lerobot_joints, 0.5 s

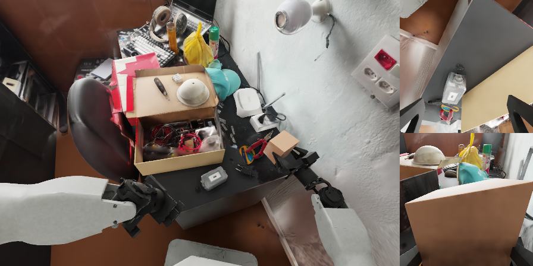R joints 15 -22 6 97 -17 9 33, 519 -174 125, 76 65 -5, 65 -76 2, 62. L joints 28 77 -74 -144 -84 -39 52, 262 190 183, 26 -16 -95, 52 85 0, 86. Torso joints -241. Base. Head 10 59. Camera 150 70 790, 50 9 -86, 17 -98 0
{"right_j1.pos": 14.9, "right_j2.pos": -21.6, "right_j3.pos": 5.6, "right_j4.pos": 96.8, "right_j5.pos": -17.0, "right_j6.pos": 8.9, "right_j7.pos": 32.6, "right_grip.pos": 69, "left_j1.pos": 27.5, "left_j2.pos": 77.3, "left_j3.pos": -74.2, "left_j4.pos": -143.9, "left_j5.pos": -84.3, "left_j6.pos": -38.9, "left_j7.pos": 51.9, "left_grip.pos": 96, "t1.pos": -240.8, "forward.pos": 0.0, "left.pos": 0.0, "turn_left.pos": 0.0, "pan.pos": 10.2, "tilt.pos": 59.1}

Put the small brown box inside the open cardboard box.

{"right_j1.pos": 11.3, "right_j2.pos": -24.9, "right_j3.pos": 12.1, "right_j4.pos": 102.2, "right_j5.pos": -11.1, "right_j6.pos": 5.2, "right_j7.pos": 37.8, "right_grip.pos": 57, "left_j1.pos": 27.5, "left_j2.pos": 77.3, "left_j3.pos": -74.2, "left_j4.pos": -143.9, "left_j5.pos": -84.3, "left_j6.pos": -38.9, "left_j7.pos": 51.9, "left_grip.pos": 97, "t1.pos": -240.8, "forward.pos": 0.0, "left.pos": 0.0, "turn_left.pos": 0.0, "pan.pos": 10.2, "tilt.pos": 59.1}
